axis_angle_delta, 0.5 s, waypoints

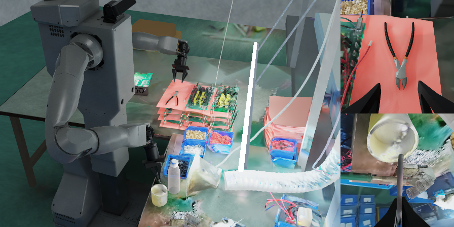R 410 -295 159, 39 -36 -85, 84 52 16, 6. L 239 485 206, 7 -70 -71, -100 -9 -1, 45. Camera 881 -1455 1362, -28 78 -56, 94 34 0

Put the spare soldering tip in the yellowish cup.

right position: -0.3 0.0 -3.2; rotation: -0.11 0.97 -0.21 1.4; gripper: 0.1
left position: 0.0 0.0 0.0; rotation: -0.14 -0.80 0.58 0.1; gripper: 4.5
